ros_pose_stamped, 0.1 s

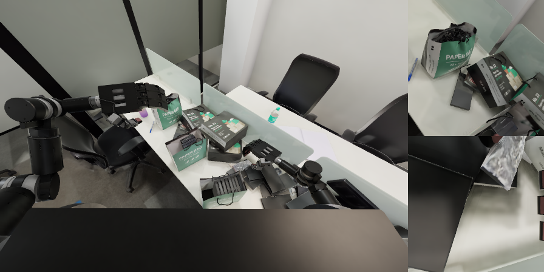R 538 -323 80, -6 88 -47, 88 -18 -44, 81, tips -30 90 161, -5 173 197, -10 198 173, -9 216 144. L 584 284 477, -31 -58 -76, -86 51 -4, 102, tips -30 -94 162, 21 -202 202, 16 -227 177, 15 -245 146. Base. Camera 113 1 947, 59 0 -81, 0 -100 0
right_pose: {position: {x: 0.5379, y: -0.3235, z: 0.0796}, orientation: {x: -0.729, y: -0.453, z: -0.243, w: 0.453}}
right_gripper: {position: 0.0808}
right_thumb: {thumb_x: -0.0302, thumb_y: 0.0900, thumb_z: 0.1614}
right_index: {index_x: -0.0049, index_y: 0.1730, index_z: 0.1966}
right_middle: {middle_x: -0.0096, middle_y: 0.1982, middle_z: 0.1733}
right_ring: {ring_x: -0.0088, ring_y: 0.2165, ring_z: 0.1437}
left_pose: {position: {x: 0.5841, y: 0.2844, z: 0.4769}, orientation: {x: 0.456, y: -0.818, z: 0.190, w: 0.293}}
left_gripper: {position: 0.1021}
left_thumb: {thumb_x: -0.0299, thumb_y: -0.0941, thumb_z: 0.1616}
left_index: {index_x: 0.0205, index_y: -0.2022, index_z: 0.2024}
left_middle: {middle_x: 0.0162, middle_y: -0.2273, middle_z: 0.1774}
left_ring: {ring_x: 0.0154, ring_y: -0.2450, ring_z: 0.1460}
base: {forward: 0.0000, left: 0.0000, turn_left: 0.000}

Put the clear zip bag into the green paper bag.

right_pose: {position: {x: 0.5377, y: -0.3241, z: 0.0775}, orientation: {x: -0.731, y: -0.448, z: -0.242, w: 0.454}}
right_gripper: {position: 0.0803}
right_thumb: {thumb_x: -0.0294, thumb_y: 0.0906, thumb_z: 0.1608}
right_index: {index_x: -0.0048, index_y: 0.1731, index_z: 0.1967}
right_middle: {middle_x: -0.0088, middle_y: 0.1988, middle_z: 0.1738}
right_ring: {ring_x: -0.0079, ring_y: 0.2172, ring_z: 0.1442}
left_pose: {position: {x: 0.5843, y: 0.2844, z: 0.4771}, orientation: {x: 0.456, y: -0.818, z: 0.190, w: 0.293}}
left_gripper: {position: 0.1015}
left_thumb: {thumb_x: -0.0297, thumb_y: -0.0942, thumb_z: 0.1616}
left_middle: {middle_x: 0.0165, middle_y: -0.2274, middle_z: 0.1775}
